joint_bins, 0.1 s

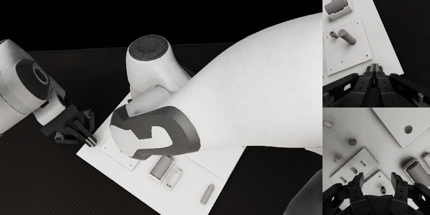R joints 20 25 9 -124 -9 148 65, 496 17 65, 1 -1 -100, -97 -26 0, 52. L joints 11 30 -8 -123 -30 128 130, 481 194 30, -28 -47 -84, -58 78 -24, 1. Camera 156 5 771, 50 -1 -87, -2 -100 0

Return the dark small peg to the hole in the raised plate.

131 130 127 129 128 128 136 155 128 128 128 128 128 128 128 0
